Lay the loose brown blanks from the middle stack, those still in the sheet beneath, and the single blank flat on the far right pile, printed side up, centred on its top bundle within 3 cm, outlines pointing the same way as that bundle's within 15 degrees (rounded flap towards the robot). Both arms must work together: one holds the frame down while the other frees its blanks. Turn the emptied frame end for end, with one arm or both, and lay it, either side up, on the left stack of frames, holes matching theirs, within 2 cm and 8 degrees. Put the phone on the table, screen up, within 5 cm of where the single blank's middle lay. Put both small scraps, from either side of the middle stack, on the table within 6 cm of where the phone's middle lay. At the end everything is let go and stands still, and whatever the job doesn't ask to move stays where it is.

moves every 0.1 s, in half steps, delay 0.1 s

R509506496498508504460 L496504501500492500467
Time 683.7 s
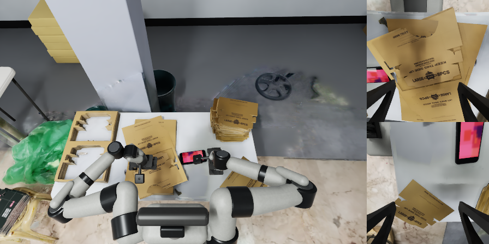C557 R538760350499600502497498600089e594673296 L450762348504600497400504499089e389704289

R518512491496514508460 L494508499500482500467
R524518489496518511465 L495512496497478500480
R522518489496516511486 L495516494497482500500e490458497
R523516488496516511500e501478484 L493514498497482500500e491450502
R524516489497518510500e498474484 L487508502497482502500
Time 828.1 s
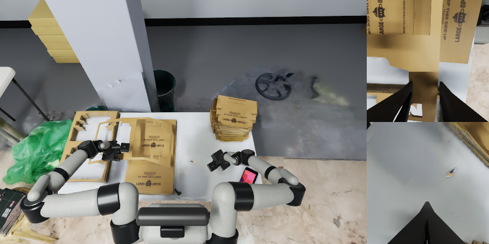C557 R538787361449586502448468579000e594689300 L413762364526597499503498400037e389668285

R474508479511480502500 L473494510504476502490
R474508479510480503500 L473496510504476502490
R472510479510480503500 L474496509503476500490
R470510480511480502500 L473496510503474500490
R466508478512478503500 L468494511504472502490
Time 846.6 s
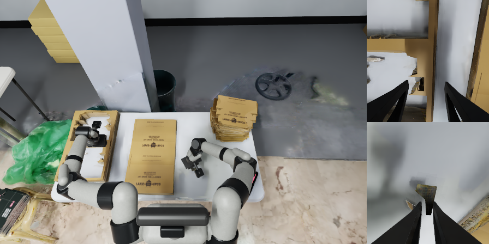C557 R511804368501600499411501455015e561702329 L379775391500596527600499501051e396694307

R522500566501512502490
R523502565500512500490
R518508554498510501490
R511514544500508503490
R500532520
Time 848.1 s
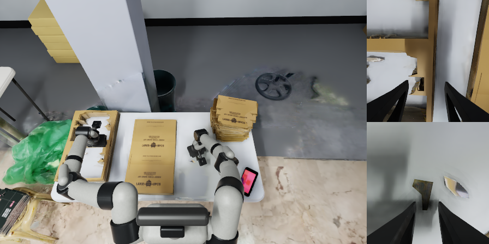C557 R519811387501600500406501465031e545708333 L379775391500596527600499501051e396694307

hold
hold
R500474500
R500448500
R504428505
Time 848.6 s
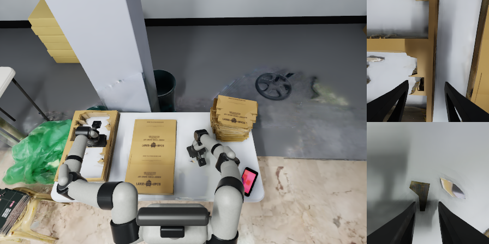C557 R518811387500600500406500466031e546708333 L379775391500596527600499501051e396694307

R512424509
R512430503
R510432500
R507456500
R506482501
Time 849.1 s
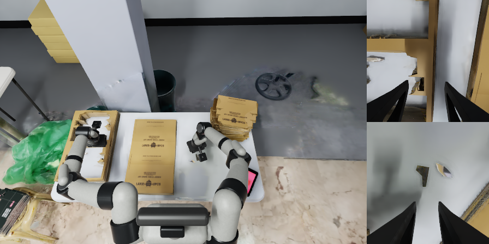C557 R518793388500600501406500466031e555698333 L379775391500596527600499501051e396694307

R505500496
R502502493
R501502494
R501502494
R501502494
hold
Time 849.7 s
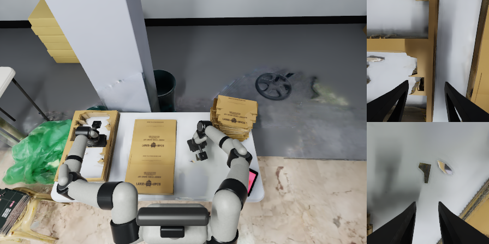C557 R518792388500600501406501465031e556697333 L379775391500596527600499501051e396694307

hold
hold
hold
hold
hold
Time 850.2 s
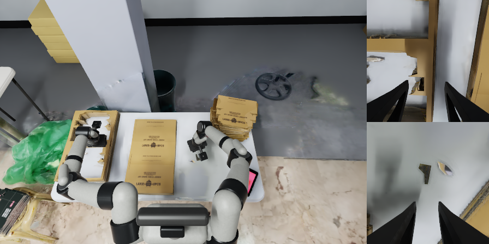C557 R518792388501600501406501465031e556697333 L379775391500596527600499501051e396694307

hold
hold
hold
hold
hold
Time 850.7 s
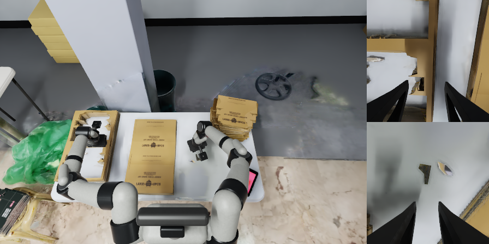C557 R518792387501600501406501465031e556697333 L379775391500596527600499501051e396694307

hold
hold
hold
hold
hold
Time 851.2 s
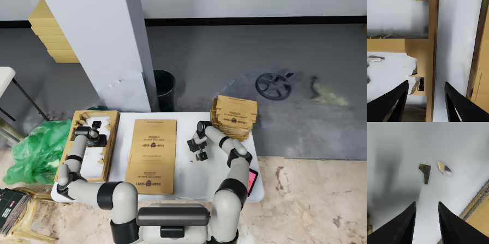C557 R518792387501600501406501465031e556697333 L379775391500596527600499501051e396694307

done
